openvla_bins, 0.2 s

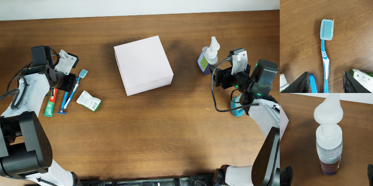R 304 -101 863, -31 -56 76, 94 -32 15, 86. L -266 -50 898, 15 -3 99, 94 32 -13, 38. Camera 899, 0 -36 -93

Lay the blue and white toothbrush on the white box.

128 128 128 128 128 128 217 128 128 128 128 128 128 97
